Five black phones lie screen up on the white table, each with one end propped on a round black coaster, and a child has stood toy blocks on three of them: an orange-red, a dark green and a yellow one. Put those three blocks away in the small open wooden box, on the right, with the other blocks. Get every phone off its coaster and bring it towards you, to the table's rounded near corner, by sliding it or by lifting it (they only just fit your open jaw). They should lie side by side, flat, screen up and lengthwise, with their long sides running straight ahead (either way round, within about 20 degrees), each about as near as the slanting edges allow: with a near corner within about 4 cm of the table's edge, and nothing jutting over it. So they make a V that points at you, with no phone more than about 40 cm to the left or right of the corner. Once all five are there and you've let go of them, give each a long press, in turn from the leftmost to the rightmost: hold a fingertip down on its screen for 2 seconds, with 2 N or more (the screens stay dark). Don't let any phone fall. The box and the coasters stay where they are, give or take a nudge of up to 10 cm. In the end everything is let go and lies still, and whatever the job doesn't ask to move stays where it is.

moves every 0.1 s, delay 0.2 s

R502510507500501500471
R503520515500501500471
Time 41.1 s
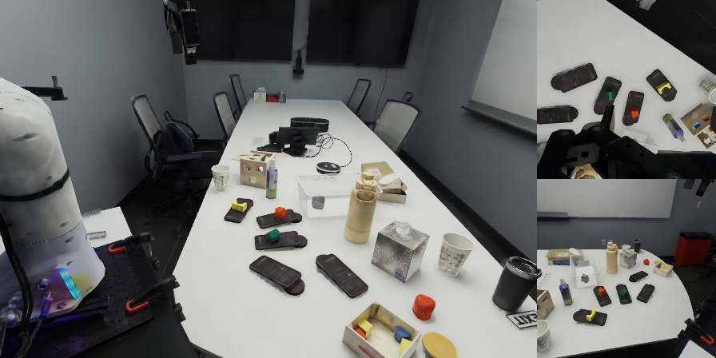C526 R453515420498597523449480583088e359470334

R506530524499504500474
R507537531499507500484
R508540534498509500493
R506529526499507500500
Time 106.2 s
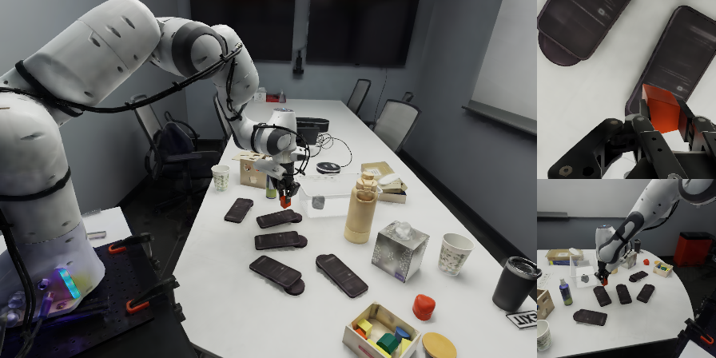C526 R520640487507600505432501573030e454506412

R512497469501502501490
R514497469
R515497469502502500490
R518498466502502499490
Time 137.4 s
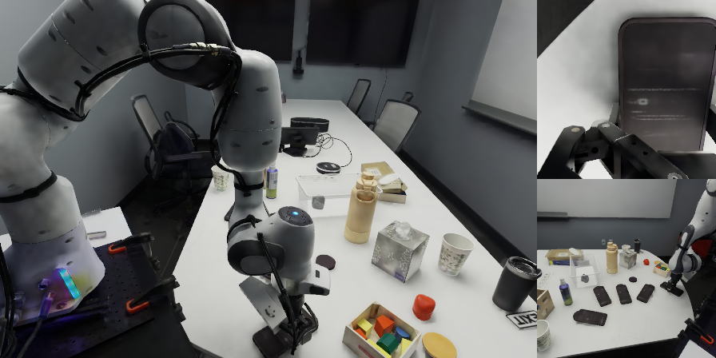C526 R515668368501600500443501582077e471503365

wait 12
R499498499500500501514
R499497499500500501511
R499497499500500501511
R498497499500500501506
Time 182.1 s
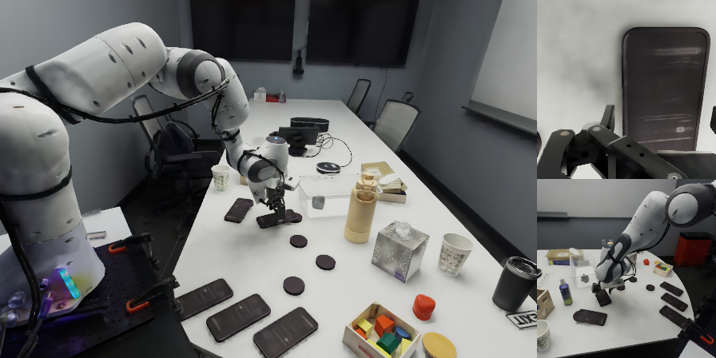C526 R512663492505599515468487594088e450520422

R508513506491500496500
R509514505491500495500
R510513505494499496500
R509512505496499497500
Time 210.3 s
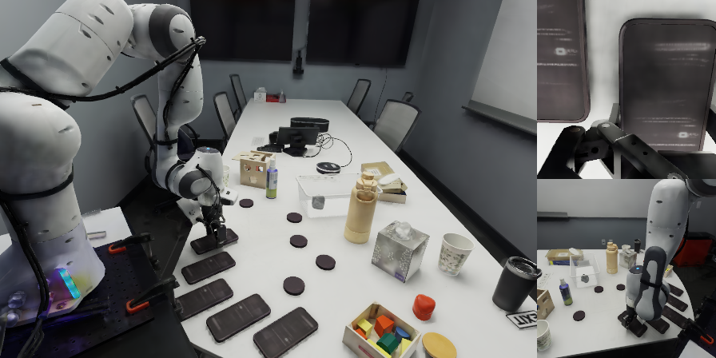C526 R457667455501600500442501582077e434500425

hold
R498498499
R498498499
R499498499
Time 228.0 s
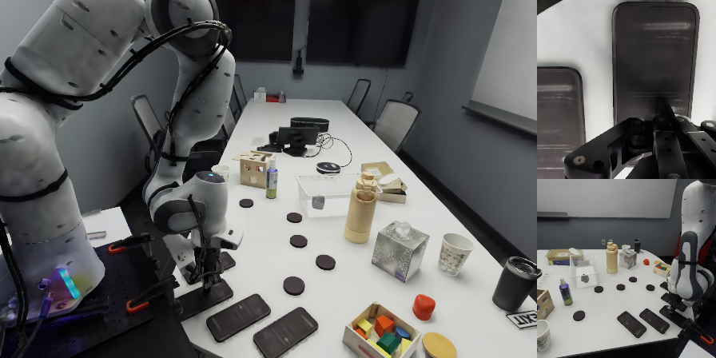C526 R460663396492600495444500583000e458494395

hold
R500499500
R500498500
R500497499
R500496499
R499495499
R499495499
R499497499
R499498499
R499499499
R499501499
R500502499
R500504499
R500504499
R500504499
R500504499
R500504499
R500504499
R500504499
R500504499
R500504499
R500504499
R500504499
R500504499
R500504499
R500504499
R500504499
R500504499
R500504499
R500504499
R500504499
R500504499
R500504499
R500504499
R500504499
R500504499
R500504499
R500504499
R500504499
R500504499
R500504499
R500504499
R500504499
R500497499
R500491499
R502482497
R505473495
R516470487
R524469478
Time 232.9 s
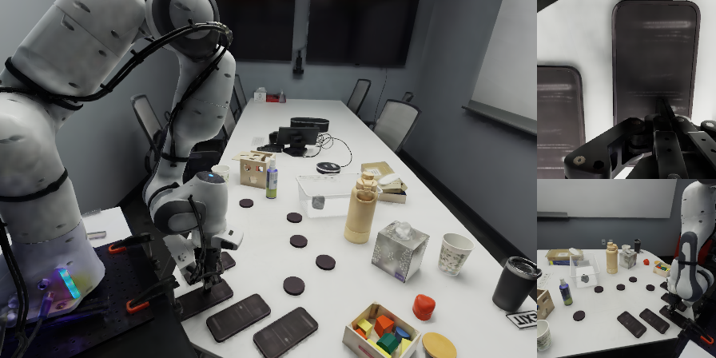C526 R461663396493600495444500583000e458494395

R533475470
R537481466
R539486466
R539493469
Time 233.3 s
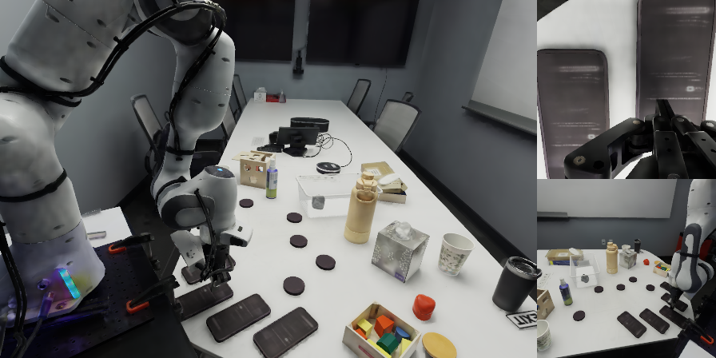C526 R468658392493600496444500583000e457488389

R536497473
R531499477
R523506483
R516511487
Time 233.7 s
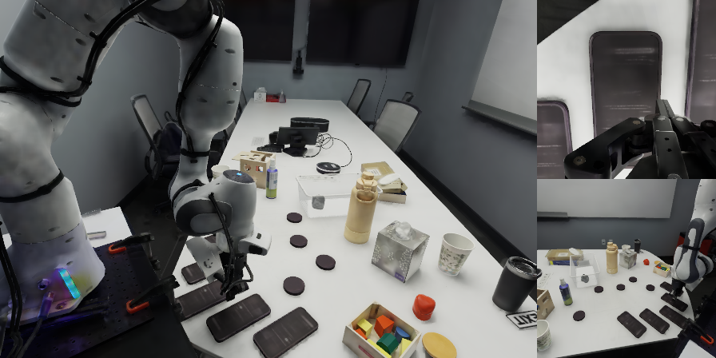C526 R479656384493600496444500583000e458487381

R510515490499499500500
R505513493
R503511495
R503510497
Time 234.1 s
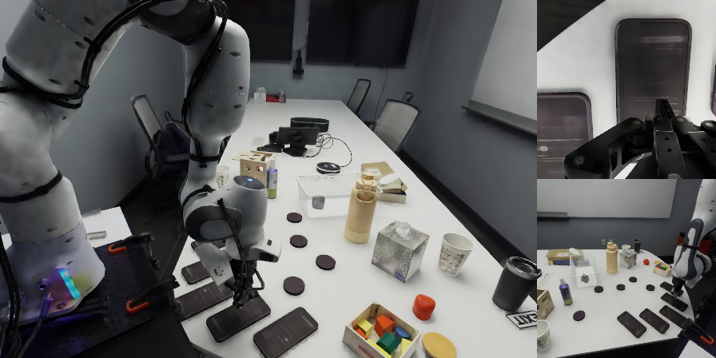C526 R485658380493600496444500583000e461488377

R504509497
R504508498
R504508498
R504508498
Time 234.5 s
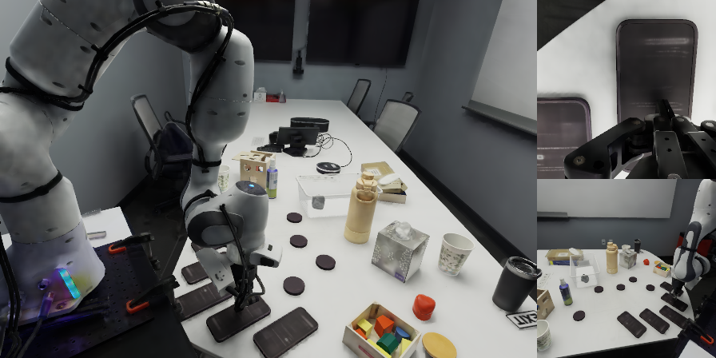C526 R485661380492600495444500583000e463491378

R504508498
R503508498
R503506498
R503504498
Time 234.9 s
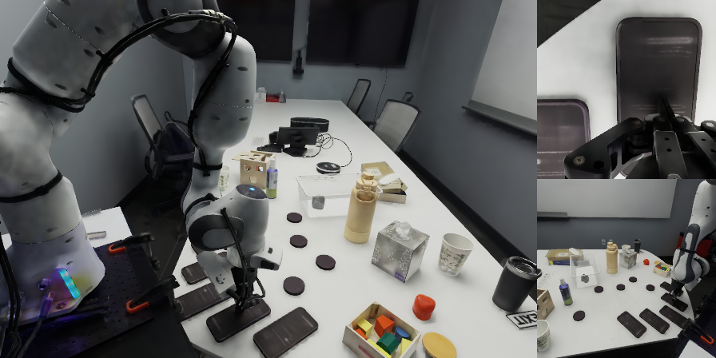C526 R485663380492600495444500583000e464493378

R503504498
R503504498
R503504498
R503504498
R503504498
R503504498
R503504498
R503504498
R503504498
R503504498
R503504498
R503504498
R503504498
R503504498
R503504498
R503504498
R503504498
R503504498
R503504498
R503504498
R503504498
R503504498
R503504498
R503504498
R503504498
R503504498
R503504498
R503504498
R503504498
R503504498
R503498498
R503491498
R506483497
R509474496
R522471491
R530470485
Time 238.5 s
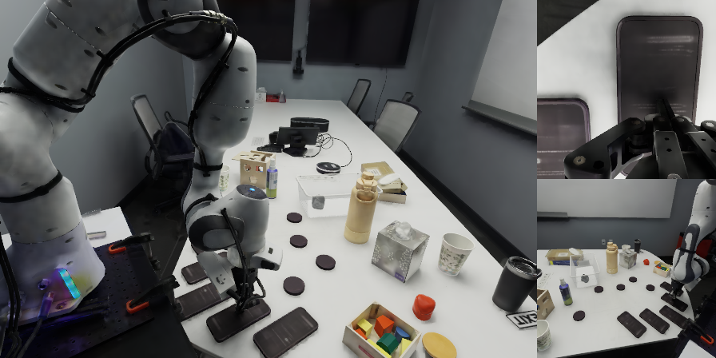C526 R486663380493600495444500583000e464493377

R539476480
R544482479
R545489480
R545495483
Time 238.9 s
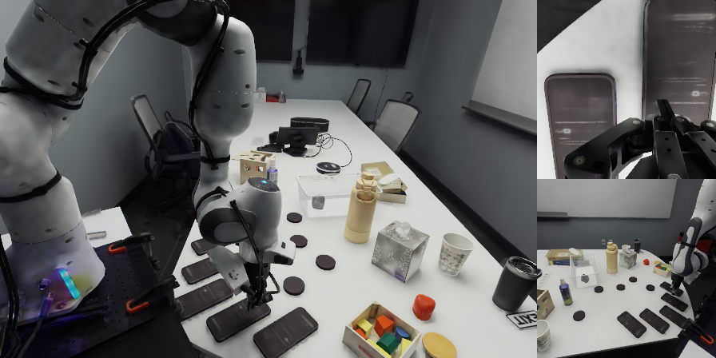C526 R495657376494600495444501583000e462489374

R542500486
R537504489
R524506494
R517512497
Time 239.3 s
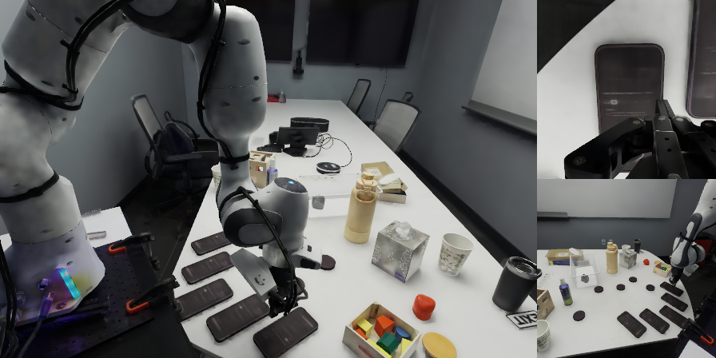C526 R508655370495600495444501583000e463489369

R513515499
R512516499
R509513499
R506511500
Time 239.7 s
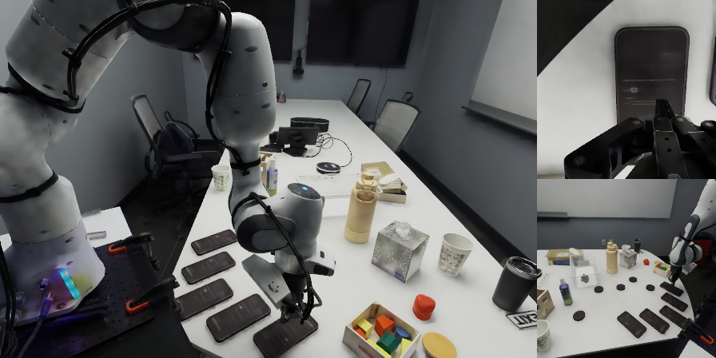C526 R514657368495600495444501583000e465492367

R503510501
R502507501
R502506502
R502506502
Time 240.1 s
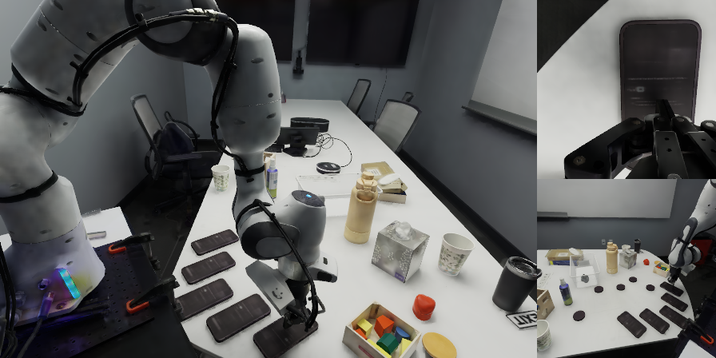C526 R515660368494600495444501583000e467496367

R502506502
R502507501
R502507501
R502508501
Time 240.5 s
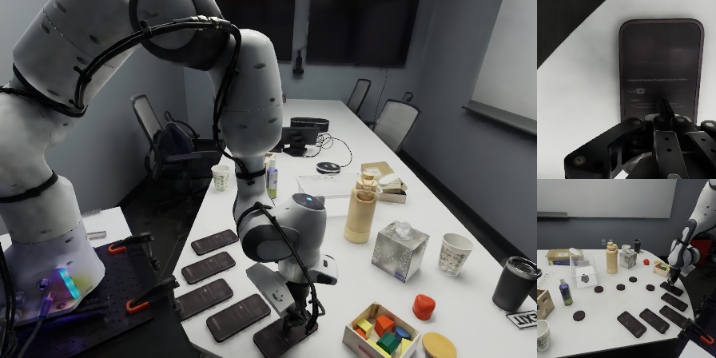C526 R515662368494600494444501583000e468498367

R502506502
R502505502
R502505502
R502505502
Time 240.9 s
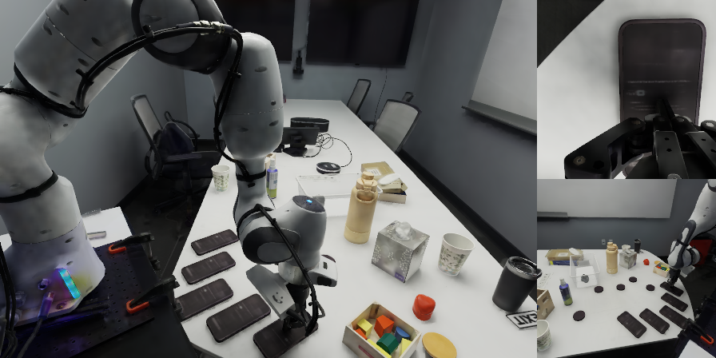C526 R515663368493600494444501583000e469498367

R502505502
R502505502
R502505502
R502505502
R502505502
R502505502
R502505502
R502505502
R502505502
R502505502
R502505502
R502505502
R502505502
R502505502
R502505502
R502505502
R502505502
R502505502
R502505502
R502505502
R502505502
R502505502
R502505502
R502505502
R502505502
R502505502
R502505502
R502505502
R502495502501499500540
R502486502501499500540
R502468502501499500540
R501451502500499500540
R498438501500500501540
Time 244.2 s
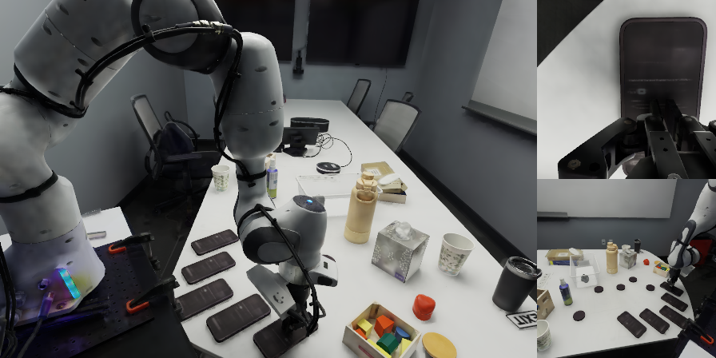C526 R516663368494600495444501583016e468497367

R493431501500500501540
R489439501501500502540
R486449501501499502540
R485467500501499502532
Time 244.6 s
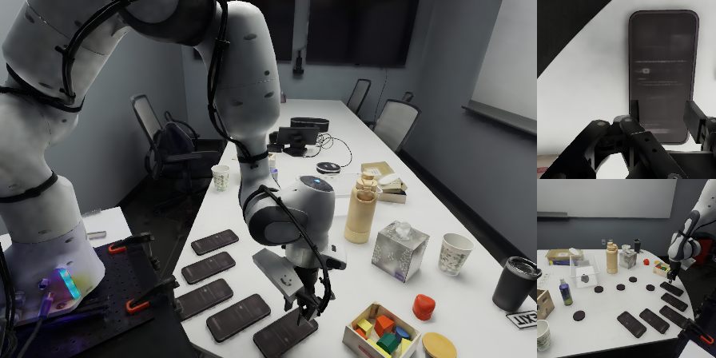C526 R519652368494600494444502583047e464490366

R486480501501500501523
R487489501501500501514
R488493502501500501506
R491493502
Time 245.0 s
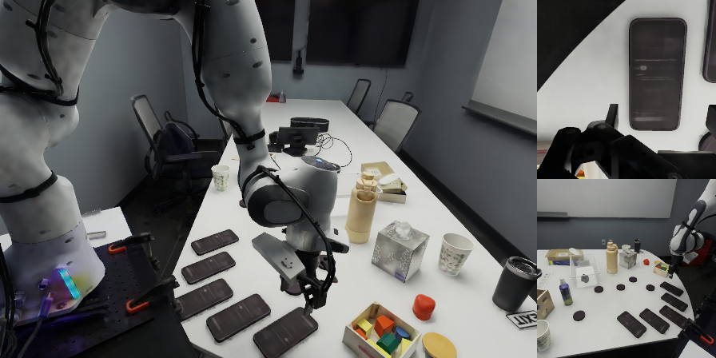C526 R519641368494600494443501582085e457482365

R492492502
R494492502
R496493502
R497495501
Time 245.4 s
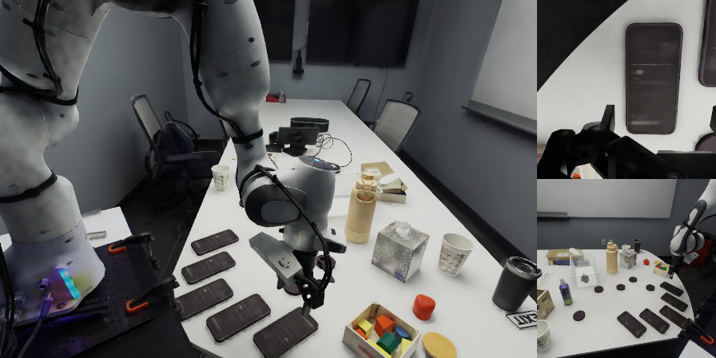C526 R517641368494600494443501582088e457482365

R498498501
hold
hold
R501502500
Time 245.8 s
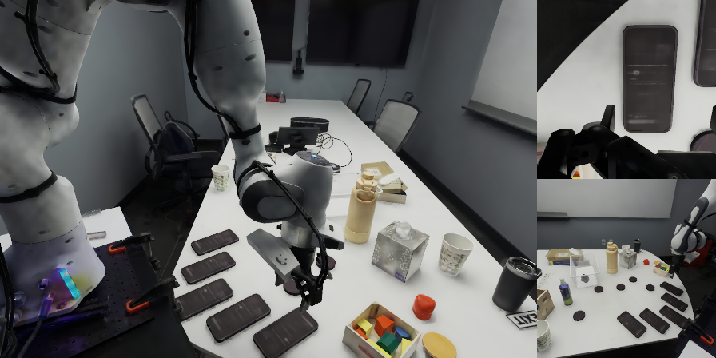C526 R516639368494600495443501582088e455480365

R501502500
R501502500
R502502500
R502502500
R502502500
R502502500
R502502500
R502502500
R502502500
R502502500
R502502500
R502502500
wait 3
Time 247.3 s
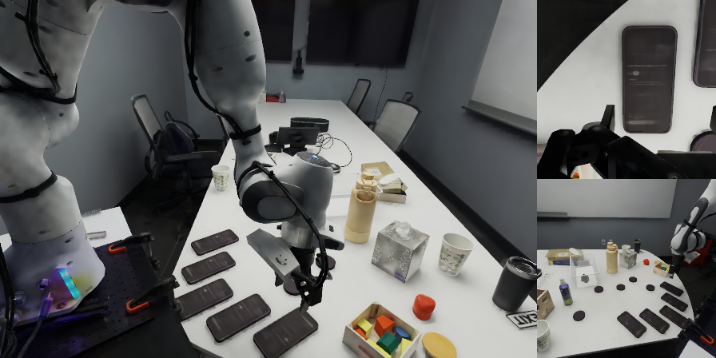C526 R516640368493600495443500582088e455480365

hold
hold
hold
hold
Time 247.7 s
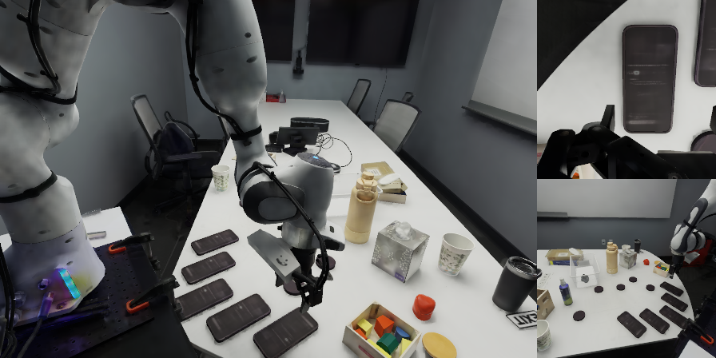C526 R516640368493600495443500582088e456480365

hold
hold
hold
hold
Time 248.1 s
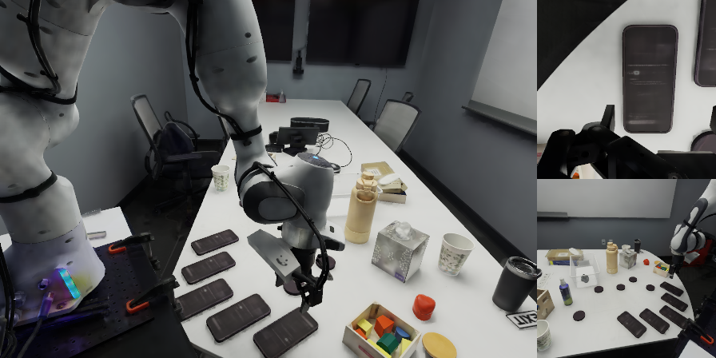C526 R516640368493600495443500582088e456480365

hold
hold
hold
hold
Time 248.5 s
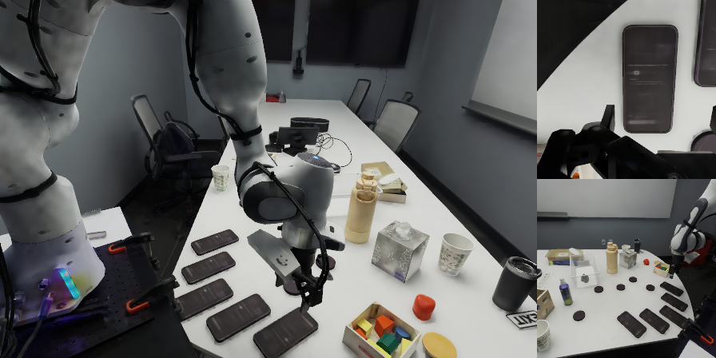C526 R516640368493600495443500582088e456480365

hold
hold
hold
hold
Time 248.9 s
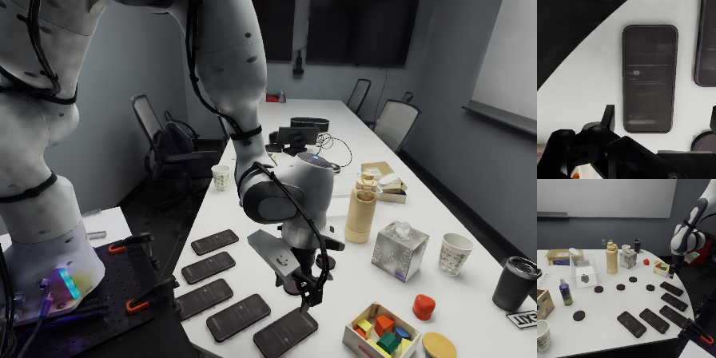C526 R516640368493600495443500582088e456480365

done
